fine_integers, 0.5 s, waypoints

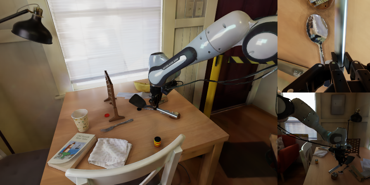R 703 -220 52, 2 -1 -100, 14 99 -1, 18. Camera 422 516 584, 42 -78 -47, -89 -45 -6
70279,-22031,5245,2230,31142,-186,1813

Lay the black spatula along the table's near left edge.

60954,-16284,8294,-7433,30566,-67,22
